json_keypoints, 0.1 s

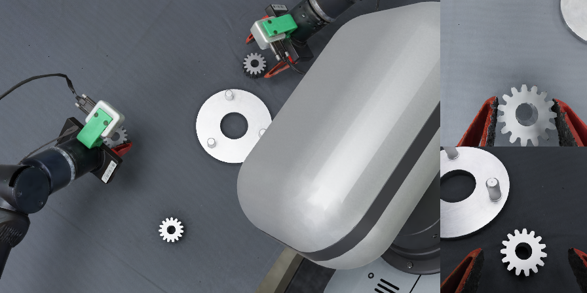R 309 -206 45, 34 63 -70, 88 -48 0, 63. L 426 65 72, -6 -62 -78, -100 9 1, 42. Camera 170 125 958, 11 -16 -98, -82 -57 0
{"right": {"points": [268.1, -281.2, 129.0, 273.0, -185.9, 45.4, 345.7, -225.4, 45.5]}, "left": {"points": [433.7, 138.6, 165.7, 395.2, 67.3, 72.0, 456.7, 61.8, 71.3]}}

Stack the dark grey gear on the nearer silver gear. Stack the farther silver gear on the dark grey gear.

{"right": {"points": [273.1, -273.3, 106.1, 275.5, -176.9, 23.3, 350.1, -215.4, 23.2]}, "left": {"points": [433.5, 138.6, 165.5, 415.8, 65.4, 71.6, 435.7, 63.6, 71.3]}}
